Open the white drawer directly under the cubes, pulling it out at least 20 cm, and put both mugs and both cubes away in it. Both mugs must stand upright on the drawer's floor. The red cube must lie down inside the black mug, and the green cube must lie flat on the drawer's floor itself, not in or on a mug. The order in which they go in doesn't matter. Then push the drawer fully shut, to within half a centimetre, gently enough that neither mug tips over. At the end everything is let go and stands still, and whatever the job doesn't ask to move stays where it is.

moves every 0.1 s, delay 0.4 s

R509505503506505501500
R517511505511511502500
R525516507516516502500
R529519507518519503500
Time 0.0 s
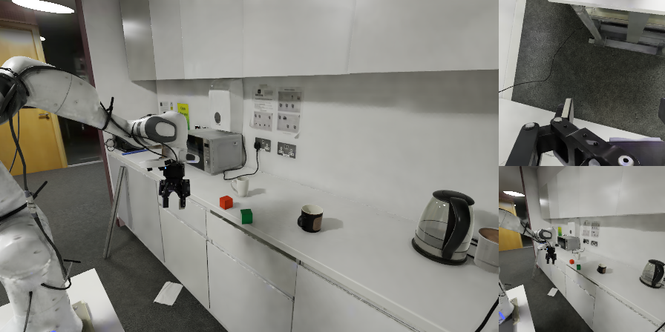C518 R435609439501593464419522554087e359511377

R530520508519520503500
R529520509519520502500
R529520510519519502500
R528519510519519502500
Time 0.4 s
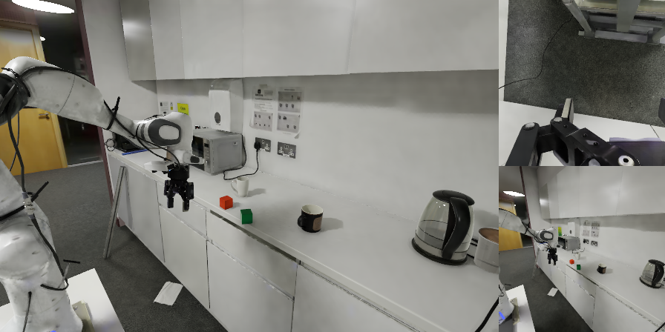C518 R440611441496596473424514563087e361511378

R528519511519518502500
R528519510519518502500
R528520510519518502500
R528521509519517502500
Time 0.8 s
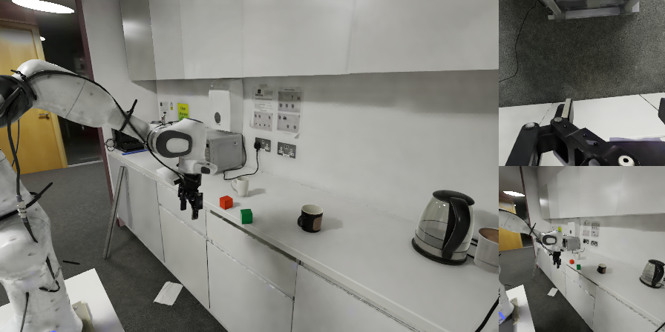C518 R447616443490599491436500577087e365511379

R528521509519517502500
R528521509518517502500
R528522509518517502500
R528522509518517502500
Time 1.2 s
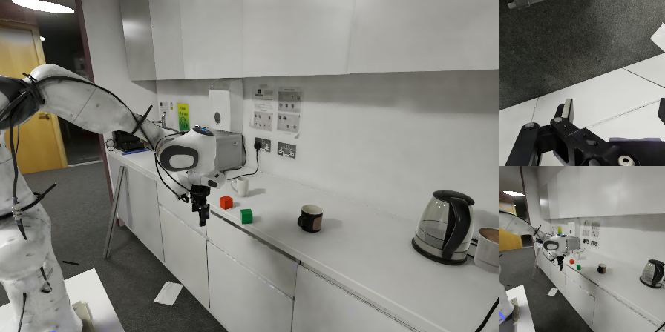C518 R456623447487598516456480587087e370511380

R527523508518517501500
R528523508518518501500
R529525508517518501500
R530527509517518501500
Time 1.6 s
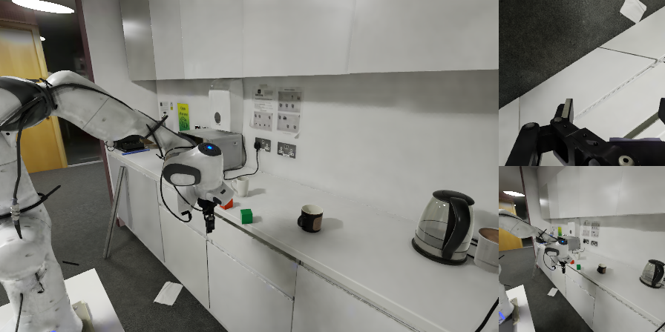C518 R464628451489592537474461588087e376512383

R531529510517517501500
R533530511517517501500
R536530512517517501500
R537530513517518500500
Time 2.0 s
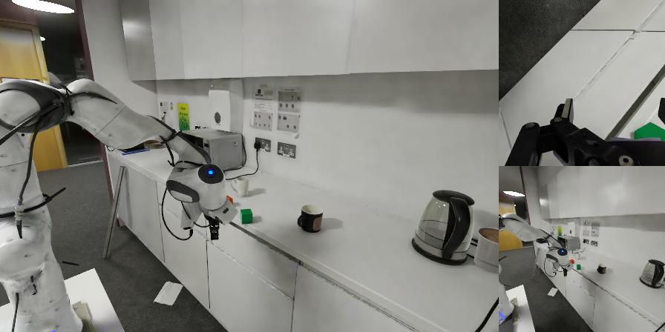C518 R470635455495583556492444582087e382514387

R536531515518517501500
R534531518518517501500
R532529517518516501500
R529526516516514500500
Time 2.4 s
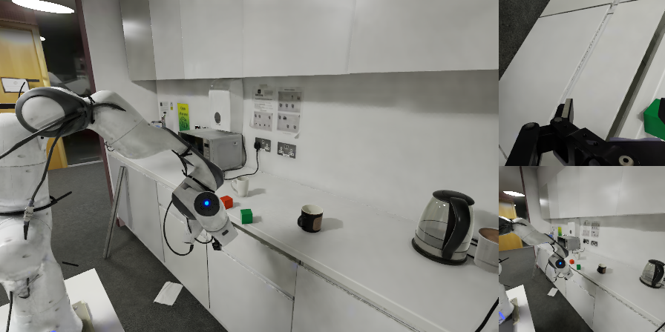C518 R477644458505571570509430570087e391518392

R525522514514511500500
R520514510509507500500
R518510509508506499500
R516507508507506499500
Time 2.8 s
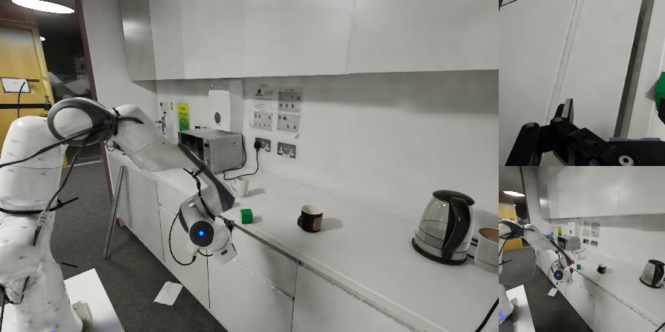C518 R484653462517558580523419554087e401524397

R515506508507506499500
R513507507506505499500
R513508507506504499500
R512508506506504499500
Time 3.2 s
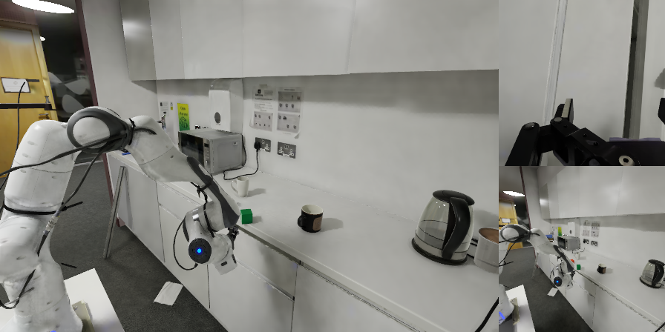C518 R488658464524551583529415544087e407529399

R512508506506505499500
R511506505505504499500
R509504504503502498500
R508501503502501498500
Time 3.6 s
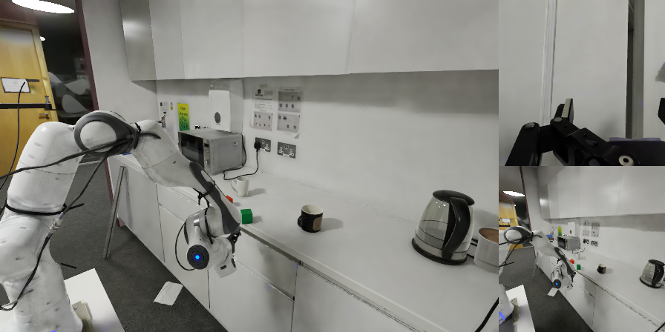C518 R490660466528546584532413538087e410531400

R508499503
R507498503
R507498502
R505500501
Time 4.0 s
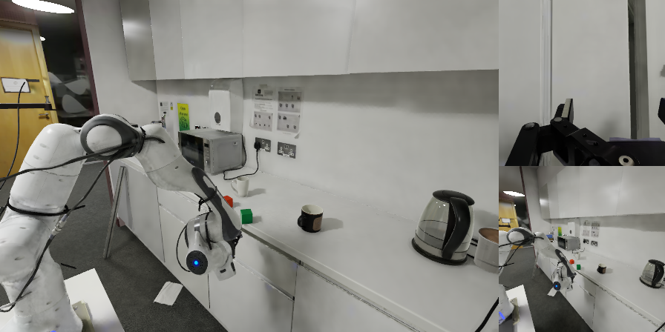C518 R491662467530544585533412534087e412533401

R504501501
R502501501
hold
hold
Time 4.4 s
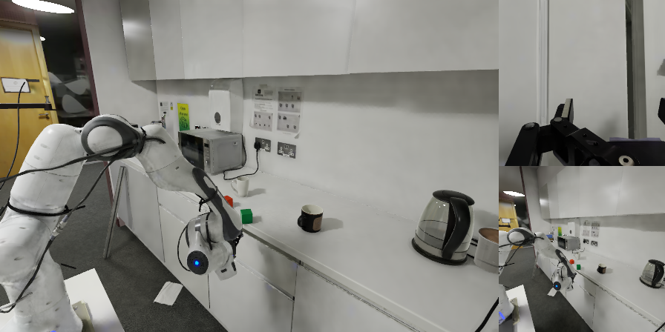C518 R492662467531543585533411533087e412533401

hold
hold
hold
R508508508
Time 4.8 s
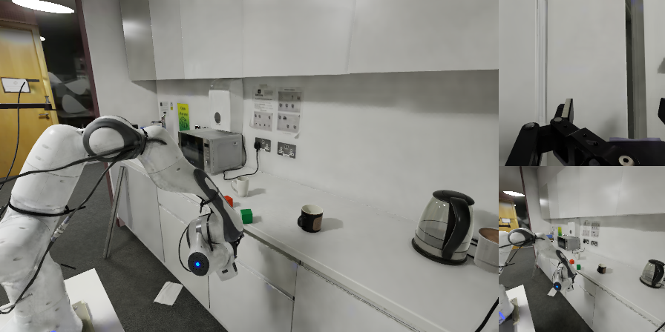C518 R493662467531542585532411532087e413534401

R517516517
R517517517
R520523520
R521525520
R519521518
R518520517
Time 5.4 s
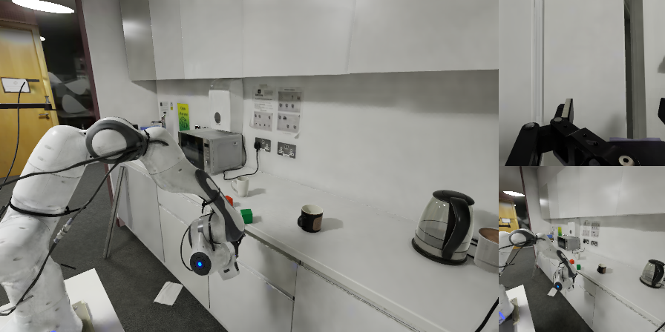C518 R495662469532541585532411532087e414535402

R516517516
R515515514498501502500
R511512510497501502500
R510511509497501503500
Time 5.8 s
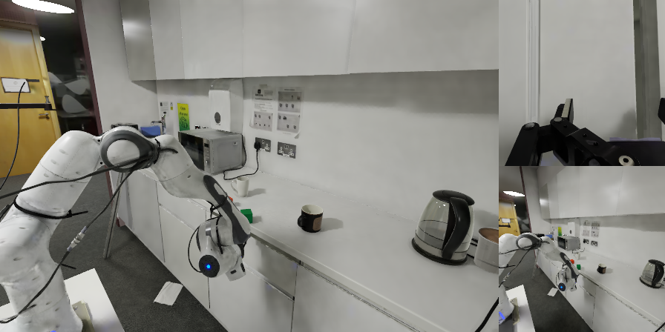C518 R500668475531540586531410531087e419542405

R509510508497501503500
R509509508497502503500
R508510507497502503500
R508510507497501503500
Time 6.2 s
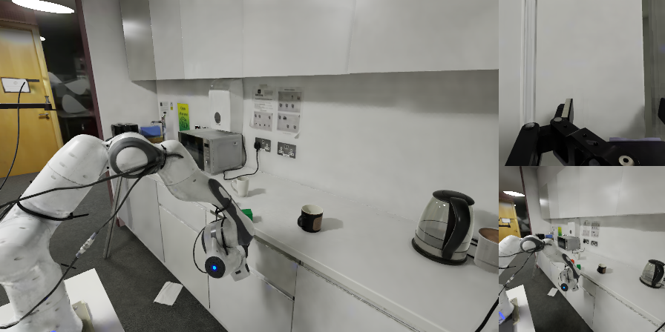C518 R503671478531539587530409530087e422546407

R507510507497501503500
R506509506497501503500
R504508504497501503500
R502506503497501504500
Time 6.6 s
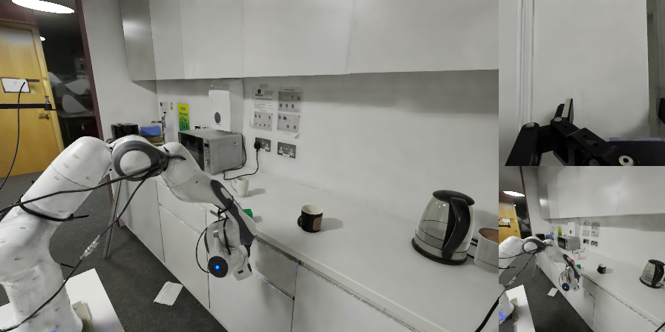C518 R506672481531539586529409530087e423549408

R501505502497501504500
R501504501497501503500
R500504501497501503500
R500504501498501503500
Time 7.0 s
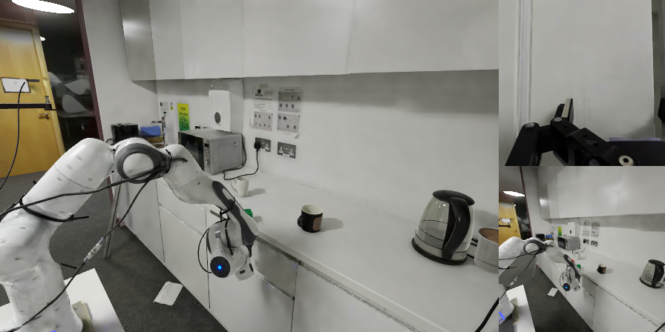C518 R507673482531539587529409530087e424550409

R499503501
hold
R500501498
R501501498
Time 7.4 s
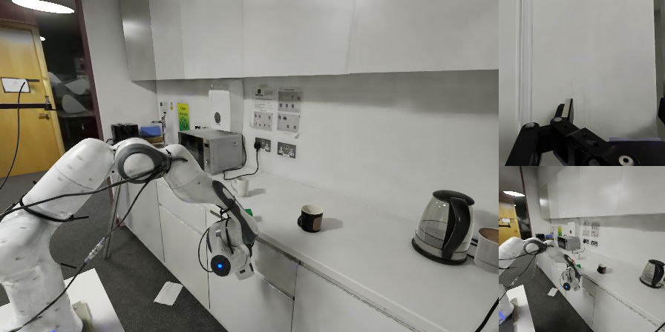C518 R508674482532541586531410531087e424551409

R501500498
hold
hold
hold
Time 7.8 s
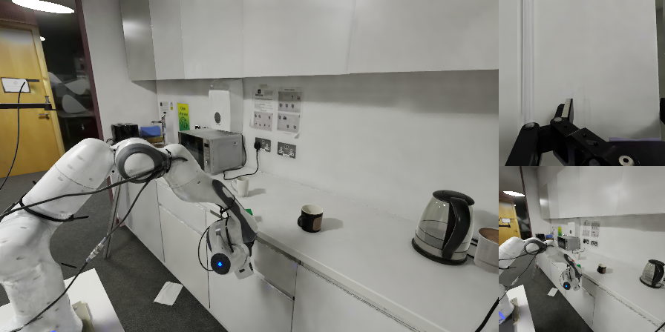C518 R507675483532542585533411532087e423551410

R495504497
R491508494
R484509487499499500500
R477510481499499501500
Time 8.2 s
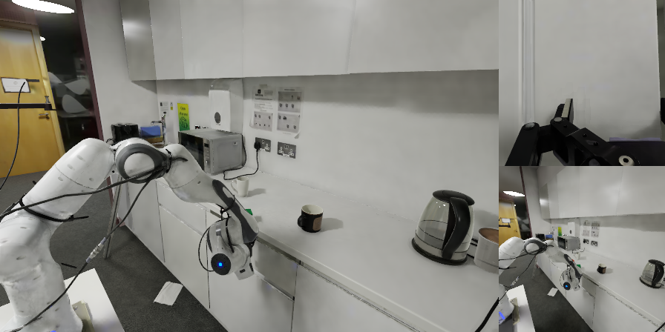C518 R508675482532542585533411532087e423551410

R467510471497499503500
R456510461495499504500
R448510453491499508500
R442509447488500511500
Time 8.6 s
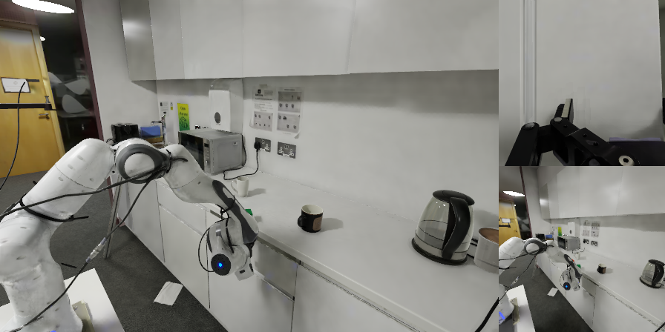C518 R507675482531542585533411532087e423550410

R442509447487500513500
R442509447485501515500
R442509448484501515500
R444509450484501515500
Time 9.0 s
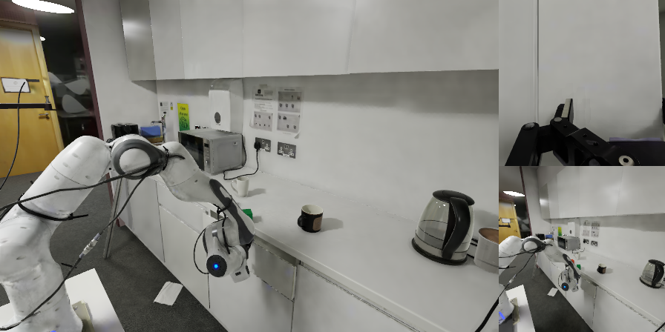C518 R502675477529546584535413535088e421547408

R444509450485501514500
R443508449486501513500
R444508450488501512500
R443508449488501512500
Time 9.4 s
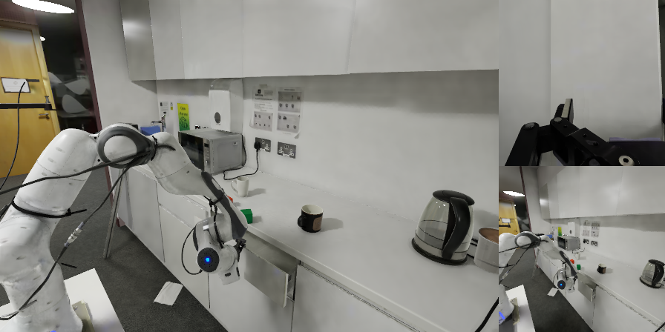C518 R493675467524556579543421543088e417539406

R442507448488500512500
R443507450488500511500
R442507449488501511500
R441507449488501511500
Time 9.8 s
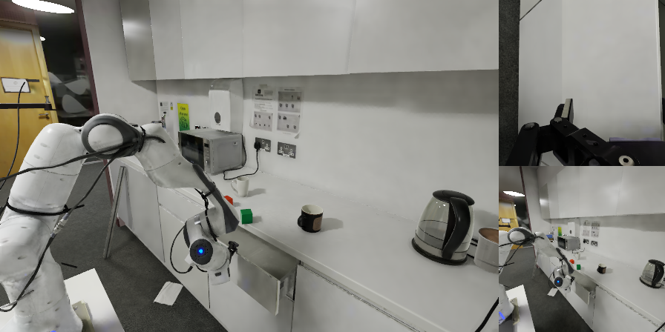C518 R482674456517568572552432552088e410532402

R443507450488501511500
R442506449488501512500
R442506450488501511500
R444506452488501511500
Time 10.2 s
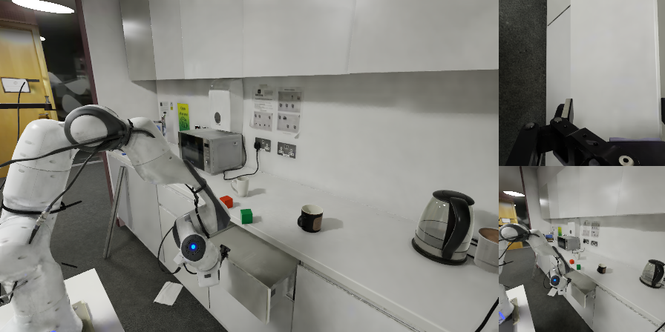C518 R472673446510575565557442558088e405527399

R452507460491501508500
R456508464492501508500
R459508467493500507500
R462508470493500507500
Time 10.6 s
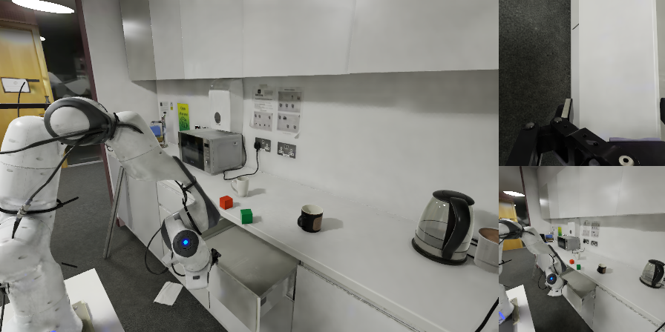C518 R464672437504580559561451562088e400523395

R464508472493500506500
R466508474493500505500
R468508476494500505500
R469509477495500505500
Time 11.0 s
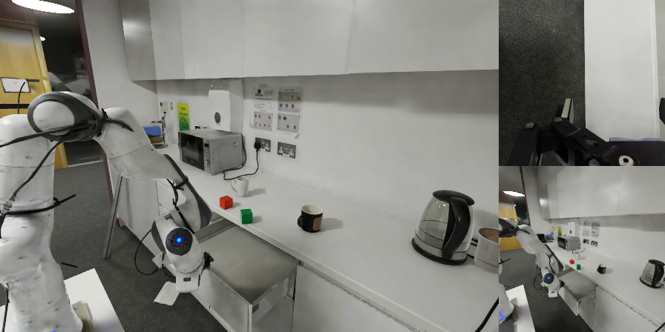C518 R457672430500584555564458564088e395520392

R469509477495500505500
R469509478495500504500
R470509478495500504500
R472509480496500504500
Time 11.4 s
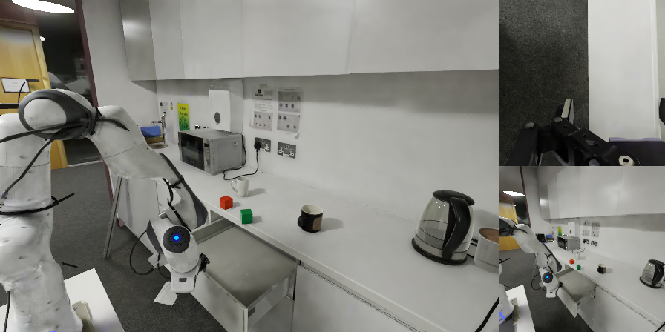C518 R453671426497586551565463566088e393518390

R474509482496500504500
R476509484497500503500
R477509485497500503500
R478509486497500503500
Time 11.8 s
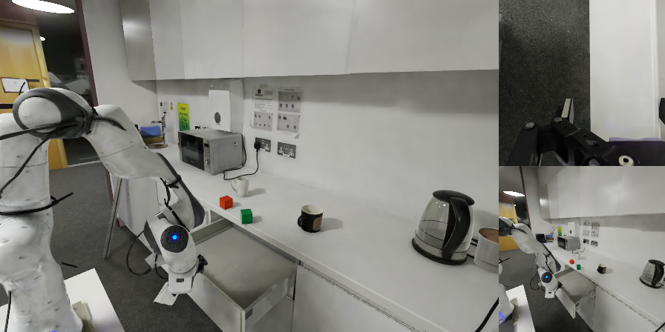C518 R451671423496587550566465567088e392517390

R478509486497500503500
R478509486497500503500
R478509486497500503500
R487502492497500503500
R496494498497500503500
R500482501497500502500
R504470505
R504452514500495496500
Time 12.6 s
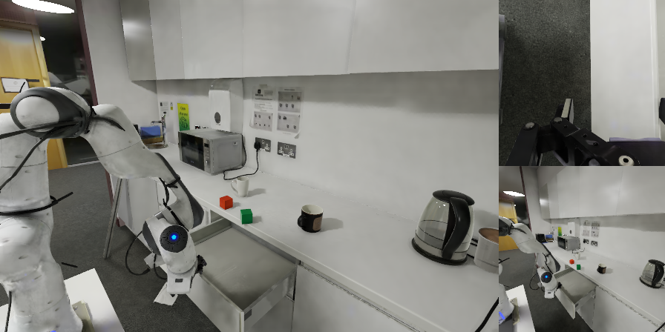C518 R450671423495587549566466567088e391517389

R502439522500490492500
R502436536499486489460
R502439547499483487460
R501452550499484487460
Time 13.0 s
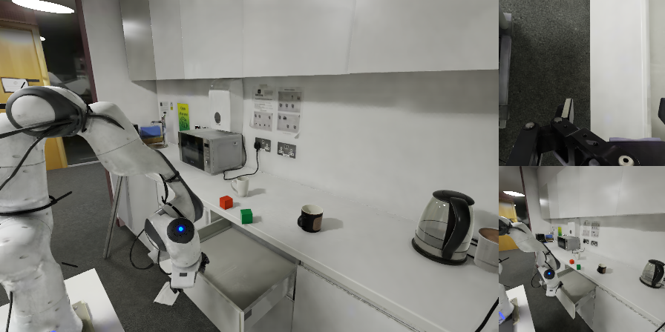C518 R453667423493589545566470569087e388516388

R501465547498485488462
R502475541497486490472
R499486526498489494483
R501488526498490494492
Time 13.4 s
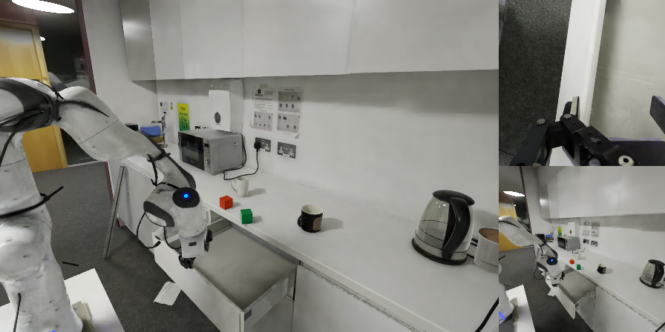C518 R458650434498590543553465577070e378513383

R503488529498489493500
R506486536497487492500
R503491529497490495500
R504493530497490494500
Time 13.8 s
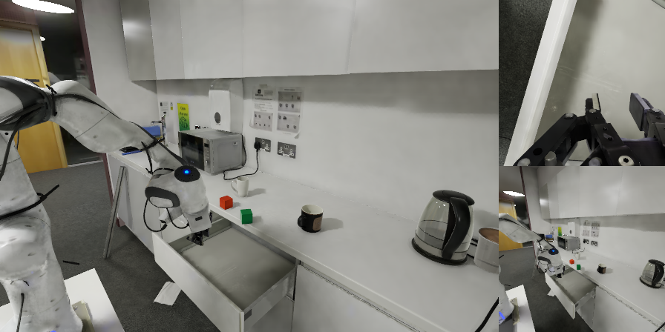C518 R460641446503591541538461584037e374512382

R506494531497489494500
R508492537496487492500
R505496529497490495500
R506496531497490495500
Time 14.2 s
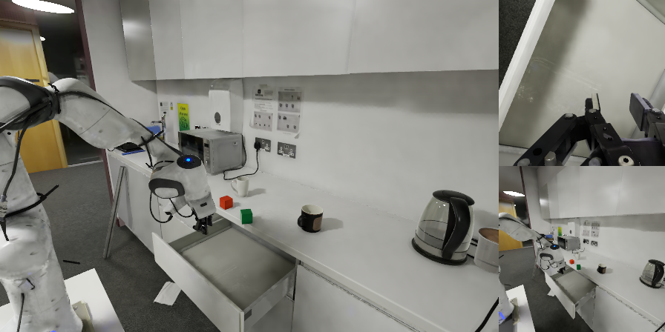C518 R463635456507592540526460588037e374512384

R508496532497489494500
R510493537496488492500
R506497529497490495500
R507497531497490495500
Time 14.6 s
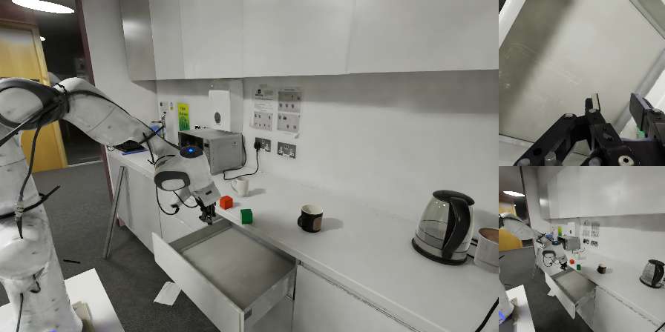C518 R465632465510592539515460591037e375513387

R509497533496489494500
R511495538496487492500
R507498530497490495500
R508498532497490495500
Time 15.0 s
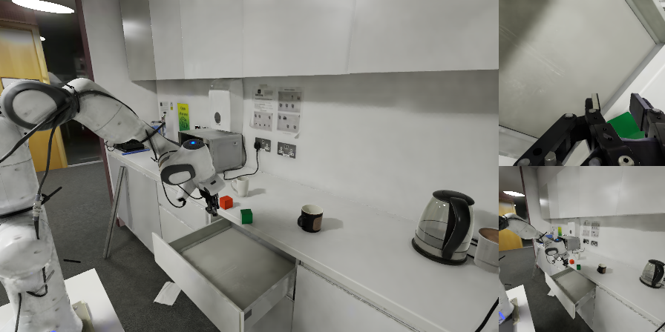C518 R469627476515592538501462592037e378514391

R510498533496489494500
R512495539496487492500
R508499530497490495500
R509499532497490495500
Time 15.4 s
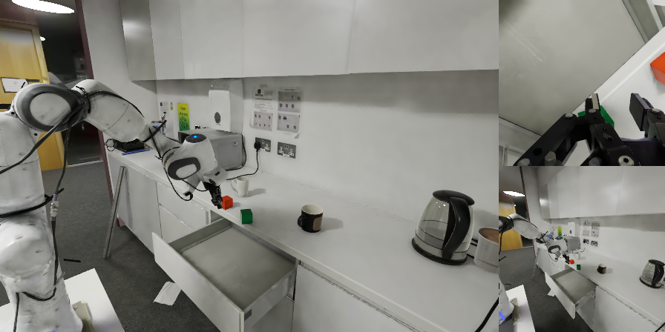C518 R472624487518591537489464593037e381515395

R511498534496489494500
R513496539496487492500
R509499530496490495500
R510500532496490495500
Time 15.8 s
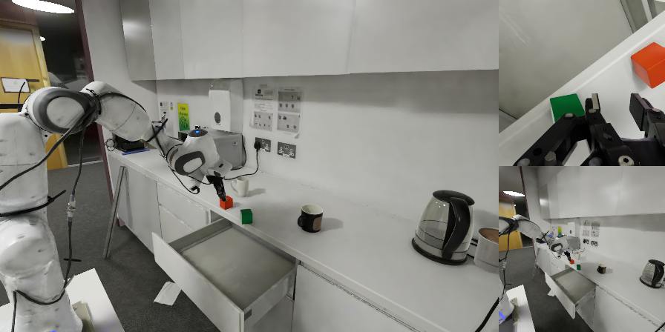C518 R475621497522590537476468592037e384517399

R512499534496489494500
R514497539495487493500
R510500529496490495500
R511500530495489495500
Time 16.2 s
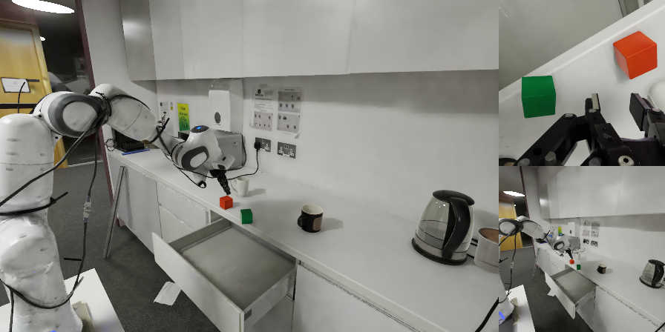C518 R478618507526589538466472590037e387520404

R512499532494488494500
R515497537493486492500
R511500527494488495500
R513501528493488495500
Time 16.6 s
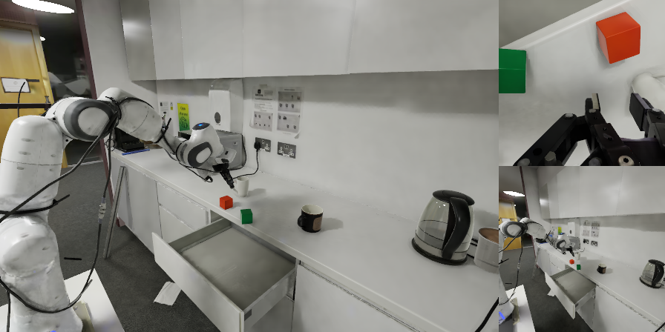C518 R481615519530587539455477586037e390524410

R515501530492487494500
R516499533492486493500
R513501527493488494500
R513502524493489495500
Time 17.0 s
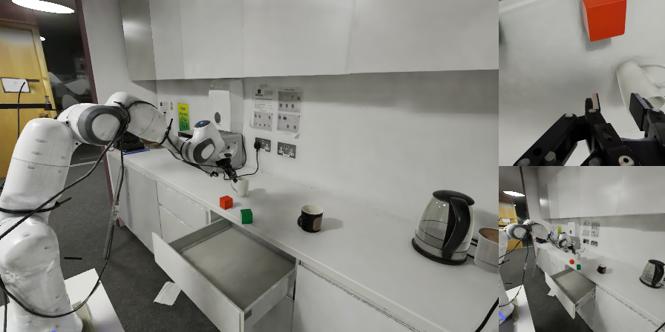C518 R484612530534585541446482582037e393528415

R512503520493490496500
R511503517493491496500
R510503514494492497500
R509504511494492498500
